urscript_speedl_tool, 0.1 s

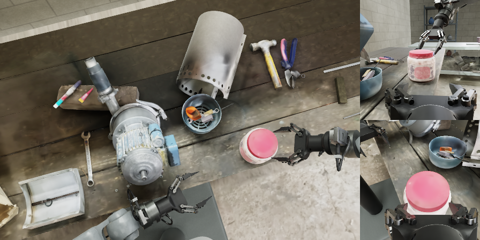R 311 961 173, -65 76 10, 16 0 99, 88. L 78 983 46, 87 17 46, 47 0 -88, 88. Camera 1073, 0 97 26, 100 0 0

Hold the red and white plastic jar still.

speedl(in_tool([-0.001, 0.002, -0.006, 0.02, -0.35, -0.10]), a=5) # right
rq_move(0) # right
speedl(in_tool([0.014, 0.005, 0.104, 0.01, 0.02, -0.03]), a=5) # left
rq_move(0) # left
